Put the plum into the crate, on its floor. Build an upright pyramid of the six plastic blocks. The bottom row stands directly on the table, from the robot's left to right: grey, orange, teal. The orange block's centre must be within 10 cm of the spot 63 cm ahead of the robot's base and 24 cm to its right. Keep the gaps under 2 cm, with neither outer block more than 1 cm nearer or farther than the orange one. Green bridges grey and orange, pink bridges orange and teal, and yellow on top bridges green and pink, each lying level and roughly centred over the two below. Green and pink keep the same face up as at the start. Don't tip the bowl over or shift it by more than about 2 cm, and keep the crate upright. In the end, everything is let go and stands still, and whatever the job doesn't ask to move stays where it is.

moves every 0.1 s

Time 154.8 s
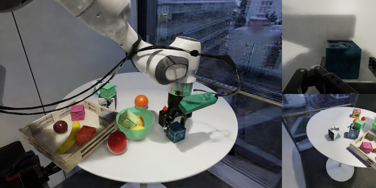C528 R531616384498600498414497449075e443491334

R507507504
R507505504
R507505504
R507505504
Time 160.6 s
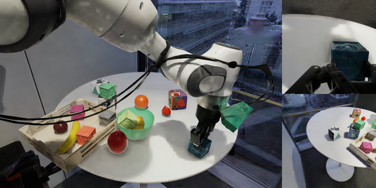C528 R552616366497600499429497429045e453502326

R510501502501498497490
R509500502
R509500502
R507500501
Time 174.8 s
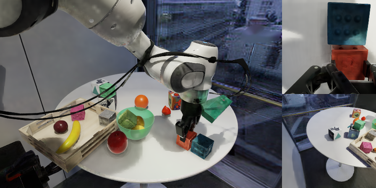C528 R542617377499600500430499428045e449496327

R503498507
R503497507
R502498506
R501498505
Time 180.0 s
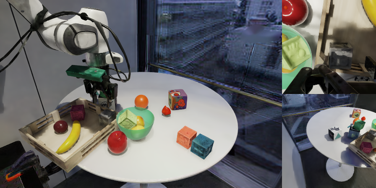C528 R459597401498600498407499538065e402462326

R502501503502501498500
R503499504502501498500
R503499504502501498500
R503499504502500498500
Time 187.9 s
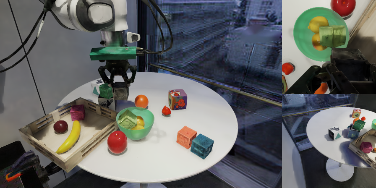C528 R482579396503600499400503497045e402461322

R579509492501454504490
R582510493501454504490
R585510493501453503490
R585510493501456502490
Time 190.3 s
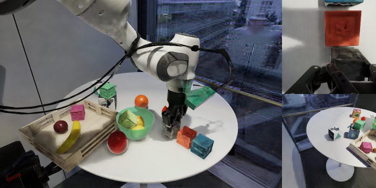C528 R531614386498600498429497430045e444491332

R510507504503498499490
R510507504503498499490
R509508504503498498490
R509508504503498498490
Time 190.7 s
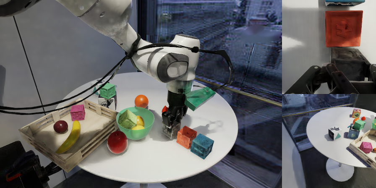C528 R531615386498600498429497430045e444492332

R509508504502498499490
R508507503502498499490
R508506503502498499490
R509505503502498499490
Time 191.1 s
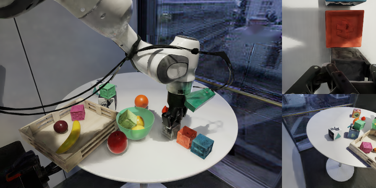C528 R531616386498600498429497430045e444492332

R509504503502498499490
R509504503502498499490
R508504503502498499490
R505503503502498499490
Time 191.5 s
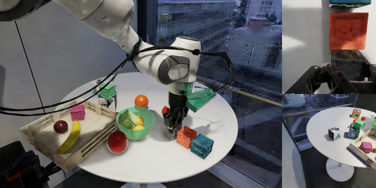C528 R533616387499600499430498429045e445493332

R503502502
hold
hold
R499498500
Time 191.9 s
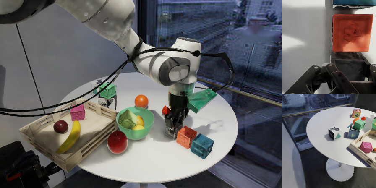C528 R534617387500600499431499428045e445494333

R498499500
R498499500
R498499500
R498499500
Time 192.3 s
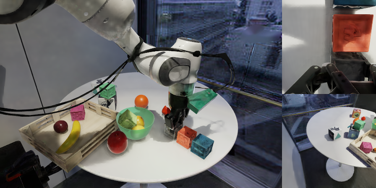C528 R534617387499600500430500428045e445494332

R498499500
R498499500
R498499500
R498499500
R498499500
R498499500
R498499500
R498499500
R498499500
R498499500
R498499500500500500531
R499499500500500500531
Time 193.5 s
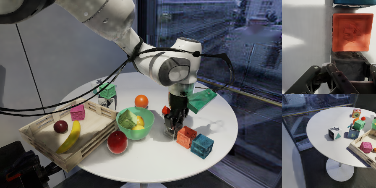C528 R534617387499600500430499428049e445494332

R499498500500500500531
R499499499500500500523
R499490499500500500515
R500481499500500500506
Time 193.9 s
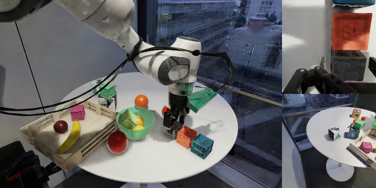C528 R534616388500600500431500428076e444492332

R495463501
R490447501
R465441506499503502500
R444441510499506502500
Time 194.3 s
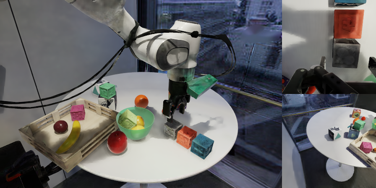C528 R531602390501600502430502428075e439486331

R422456514498510502500
R408471516498513502500
R401487517497516501500
R402497517498517500500
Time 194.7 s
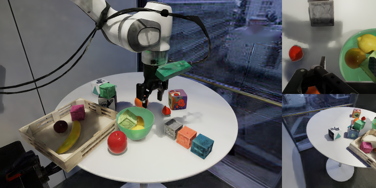C528 R506593397498600501424500435075e425473329

R404502517498518499500
R407503517499519499500
R409503518499519499500
R411501519499519498500
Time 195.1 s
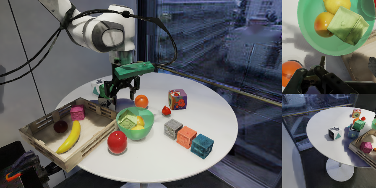C528 R477595403498600500415498448075e412466328

R412501520500519498500
R413500522500519498500
R414500523500519498500
R414500524500518498500
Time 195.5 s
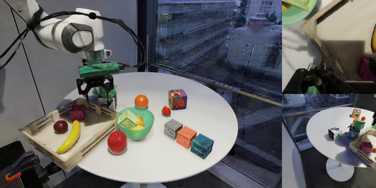C528 R449597410498600500407498462075e401462328

R425499522500516498500
R434499520501514498500
R452498517501511499500
R465497514501509499500
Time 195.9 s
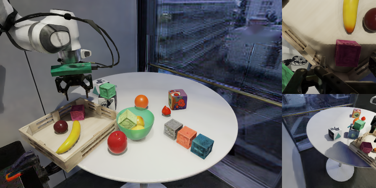C528 R428598414499600499404499472075e395461327

R481496511501507499500
R492496509501505499500
R498496508501504499500
R500495508501503499500
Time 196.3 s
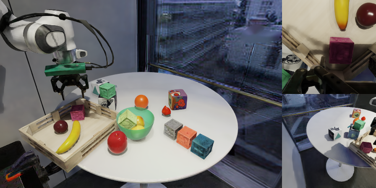C528 R425598415499600500403499475075e393460327

R500495508501503499500
R500495508501503499500
R500496507
R500497506
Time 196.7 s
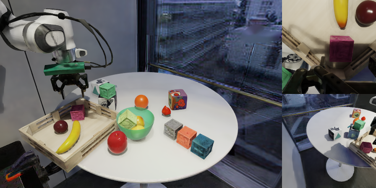C528 R424598416499600501403500477075e393460327

R501498505
R502499503
R502500501
R502501499
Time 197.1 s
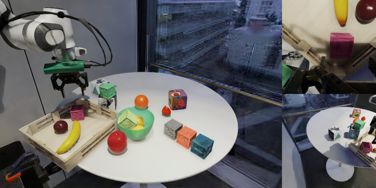C528 R424597417500600501403500478075e393460327

R502502499
R501502499
R501502499
hold
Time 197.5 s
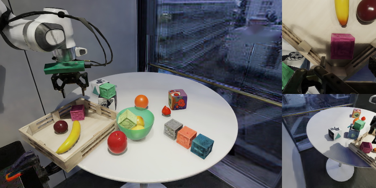C528 R425597417500600501403500478075e393460327

hold
hold
hold
hold
hold
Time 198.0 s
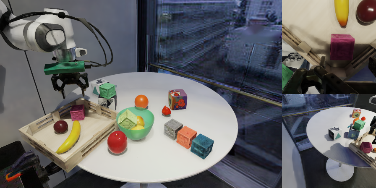C528 R425597416500600501403500477075e393460327

hold
hold
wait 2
R500513499
R500526499500501500500
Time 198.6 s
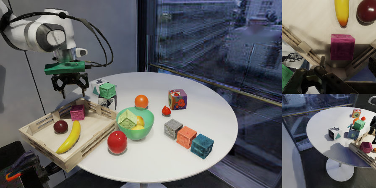C528 R425598416500600500403500477075e394461328

R500539500
R499547502
R498545502
R498539503
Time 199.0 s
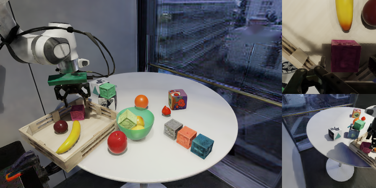C528 R425610415500600498402499478075e401464335

R498529503
R499521505
R499512506
R499505506
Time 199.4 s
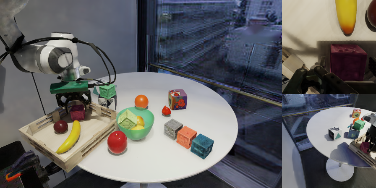C528 R425617415499600498402499478075e405467339

R500501506
R500499505
R500499504
R500499504
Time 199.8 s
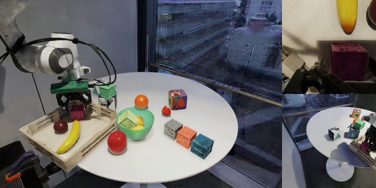C528 R425617416499600499402499478075e405468339

R499500502
hold
hold
R499501498
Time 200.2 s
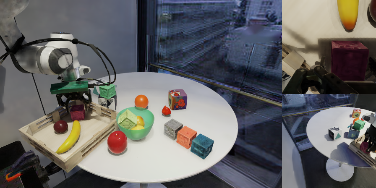C528 R425617417500600500402500478075e405468339

hold
hold
hold
hold
R500499500500501500460
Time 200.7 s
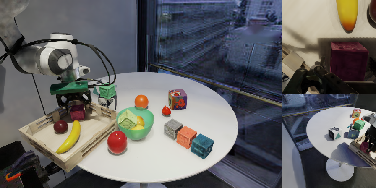C528 R425617416500600500402500478074e405468339

R500499500500501500460
R500499500500500500460
R500499500500500500460
R500499500500500500460
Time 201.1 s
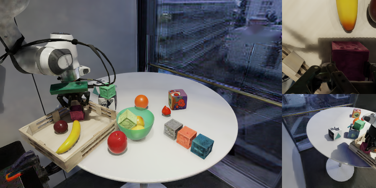C528 R425617416500600501402500479045e405468339

R500499500499500500460
R500499499499500500460
R500499499499500500460
hold
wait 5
